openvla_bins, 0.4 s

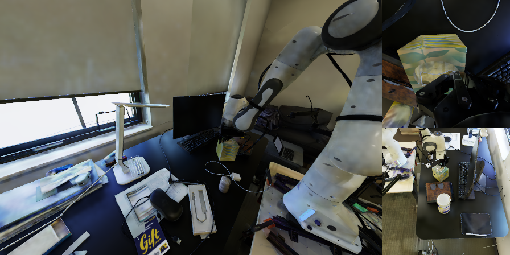R 213 105 827, -9 79 61, -100 -9 -2, 13. Camera 576, 8 -89 -45

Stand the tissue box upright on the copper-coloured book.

138 78 106 128 128 128 0
